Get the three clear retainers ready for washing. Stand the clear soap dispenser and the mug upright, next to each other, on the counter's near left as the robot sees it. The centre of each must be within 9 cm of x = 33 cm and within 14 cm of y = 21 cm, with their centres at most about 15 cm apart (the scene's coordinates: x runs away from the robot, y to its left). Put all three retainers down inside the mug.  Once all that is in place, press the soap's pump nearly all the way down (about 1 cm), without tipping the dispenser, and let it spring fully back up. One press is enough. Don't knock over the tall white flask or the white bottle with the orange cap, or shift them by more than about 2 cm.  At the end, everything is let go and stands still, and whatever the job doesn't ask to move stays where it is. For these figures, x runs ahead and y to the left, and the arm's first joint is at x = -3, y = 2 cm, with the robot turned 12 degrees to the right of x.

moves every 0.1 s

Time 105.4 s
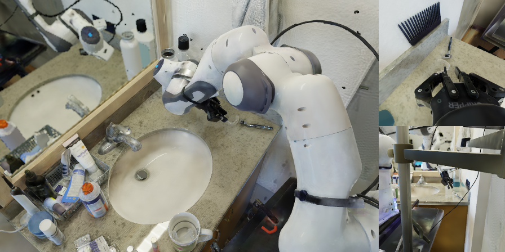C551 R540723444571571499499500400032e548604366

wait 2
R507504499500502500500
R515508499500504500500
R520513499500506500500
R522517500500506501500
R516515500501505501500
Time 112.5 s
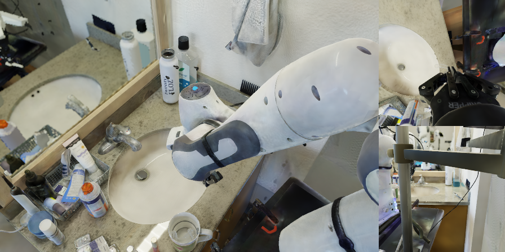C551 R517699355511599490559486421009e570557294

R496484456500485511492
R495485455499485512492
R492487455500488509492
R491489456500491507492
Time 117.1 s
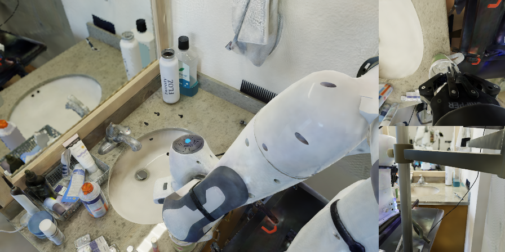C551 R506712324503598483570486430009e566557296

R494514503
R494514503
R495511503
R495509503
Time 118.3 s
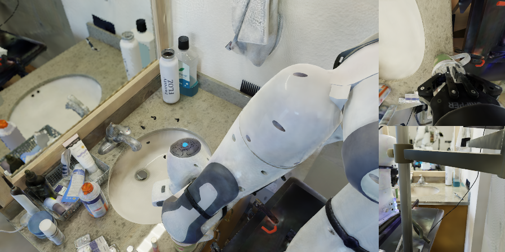C551 R505716325503598483572486432015e562558302

hold
hold
hold
hold
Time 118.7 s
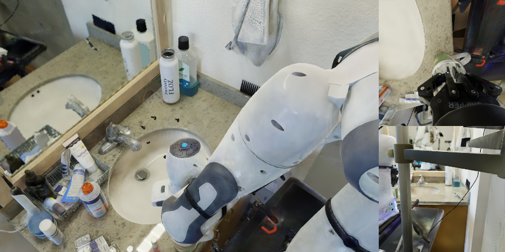C551 R505716325503598483571486431015e561558303

hold
hold
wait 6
R501485501
R501472500
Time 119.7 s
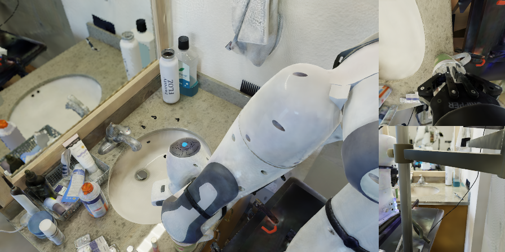C551 R505715325503599483571486431015e563558301

R501458499
R500449498
R497446493
R495446488
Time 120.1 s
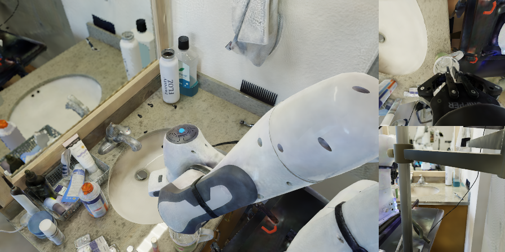C551 R504703326505599484571486431015e572557289

R492449481
R489451476
R485455471
R482459467497500502500
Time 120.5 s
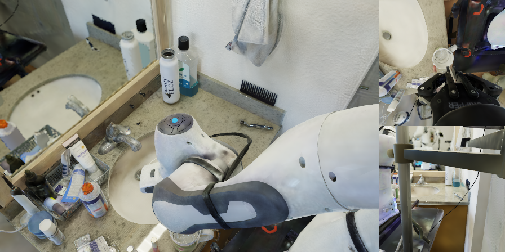C551 R501690322504599486571487431015e583559278

R478468463501500503494
R475477460504501503494
R481486466503501502500
R483493467503501501495
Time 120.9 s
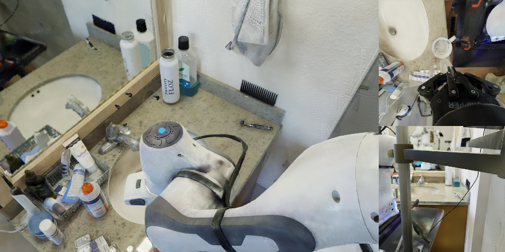C551 R495683313502600491572492431009e588561273

R485498471503501501495
R484500472503501502500
R484501475502500502500
R485501478501500502500
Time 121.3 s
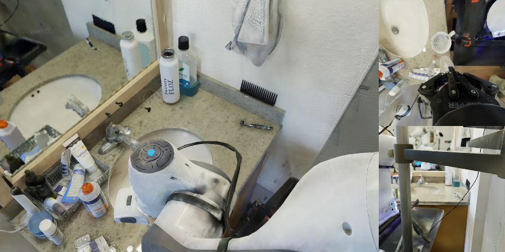C551 R492683308502600497572496430004e589562271

R486501481501500502500
R487501483500501502490
R488502483500501502496
R489502484
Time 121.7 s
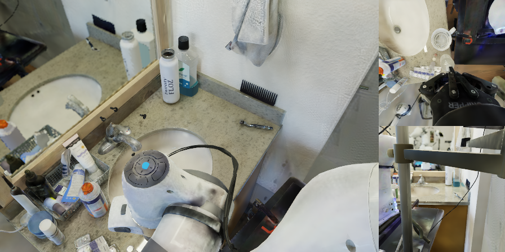C551 R490683305501600500571499430000e589563270

R489503483500500502500
R489503484
R491503485
R492502488
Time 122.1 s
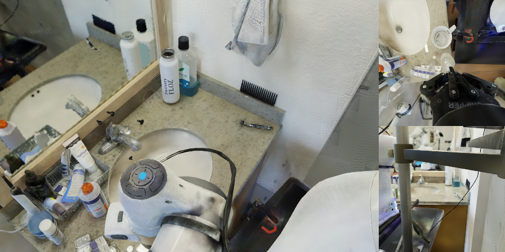C551 R488683303501600502571501430000e589563269

R493502490
R494502490
R494502490
R494502491
R495502491
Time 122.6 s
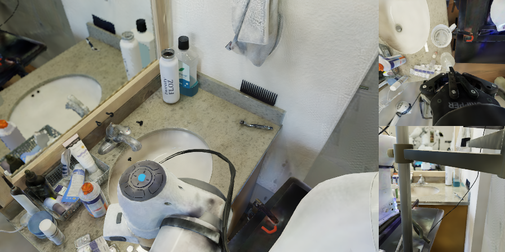C551 R488683302500600501571501430000e589563269

R496502493
R497502496
R499501498
hold
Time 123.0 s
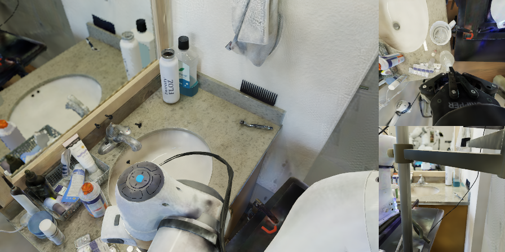C551 R487683300500600500571500429000e588562270

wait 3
R500503502
R500507502
R500510502
R501513502
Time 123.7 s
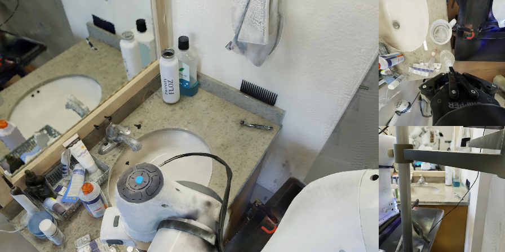C551 R486684300499600499571500430000e587562271

R502515503
R503516504
R503516504
R504516504
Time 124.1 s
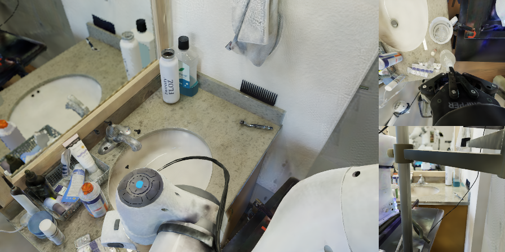C551 R486688300499600499572500430000e584561272

R505516504
R506515505
R507515505
R507515505
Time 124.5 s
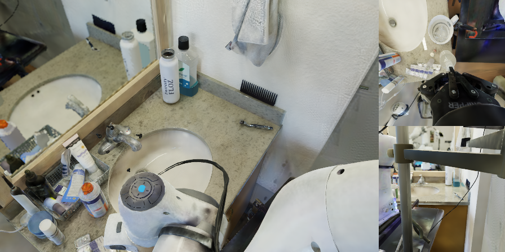C551 R486691300499600499572500430000e582560274

R508515505
R510518504
R510517504
R511518504
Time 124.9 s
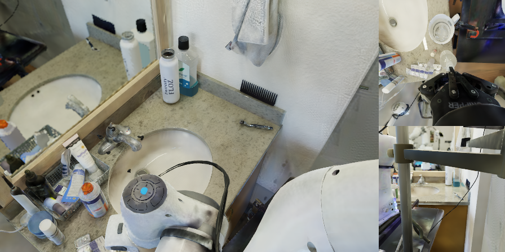C551 R486692300498600499572501430000e581560274

R512519504
R512519504
R513520504
R514522504
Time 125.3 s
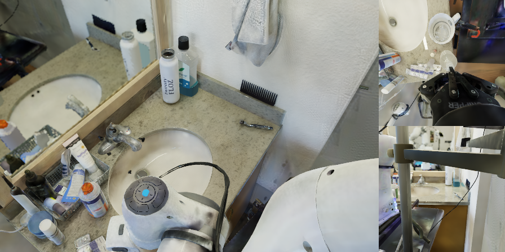C551 R486694300497600500572502430000e580560275

R514521504
R515521504
R516521504500501497500
R516521504500501497500
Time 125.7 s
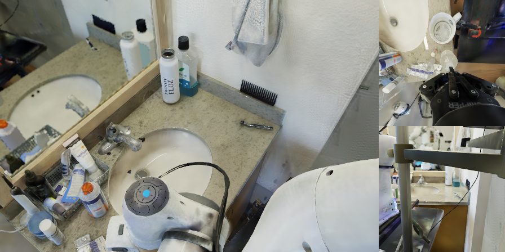C551 R485694300497600500572502430000e580560275

R516521503500501497500
R517521503500501496500
R517521503500501496500
R517521503500501496500
R517521503500501496500
R517521503500501496500
R517521503500501496500
R515511503500501496500
R513502503500501496500
R511493503500501496500
R509483503499501496500
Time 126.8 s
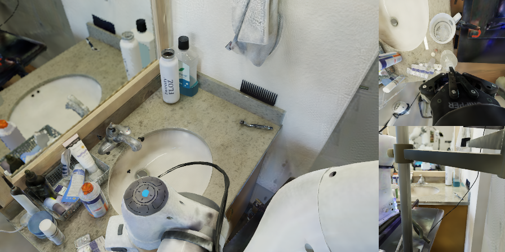C551 R485692300497600500572502430000e581560274

R508475503500501497514
R507469503500501497513
R507461502501500498540
R507453502501499499531
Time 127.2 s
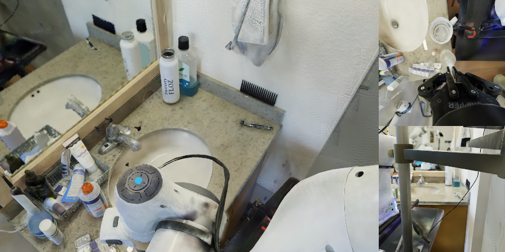C551 R485685300499600498570500429017e586562271

R507449502502499499540
R508448503502499499540
R509462504502499499540
R510476506503498499532
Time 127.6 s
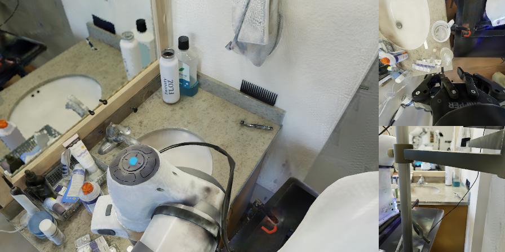C551 R484672299498600498570500429051e593564267

R511489507503498498524
R511495506502498497515
R510497506502498497506
R510497506502498497500
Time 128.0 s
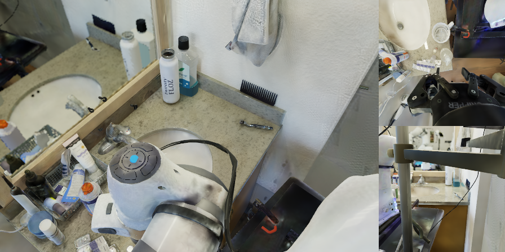C551 R485671300499600499571500429071e594565266

R508497505
R505497503
R503498501
hold
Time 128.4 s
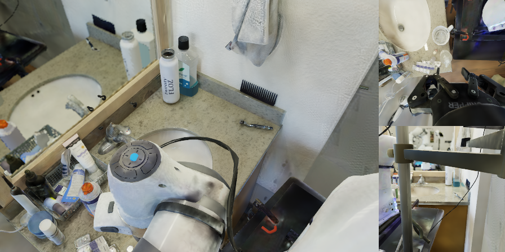C551 R487670301500600500571500430070e595565266

hold
hold
hold
hold
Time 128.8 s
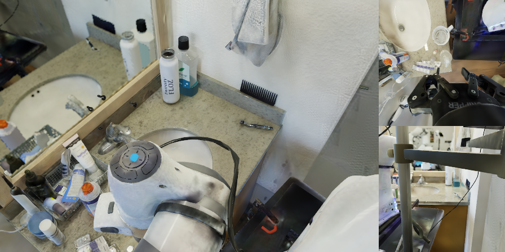C551 R487670300500600500572500430070e595566265

hold
hold
hold
hold
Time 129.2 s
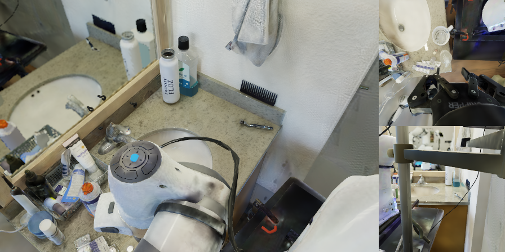C551 R487670301500600500572500430070e595566265

hold
hold
hold
hold
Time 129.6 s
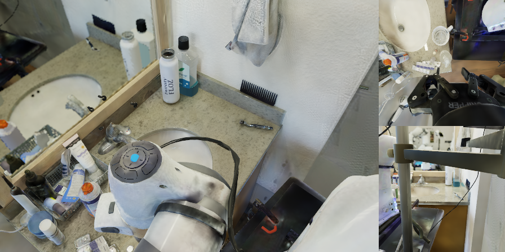C551 R487670301500600500571500430070e595566265

done
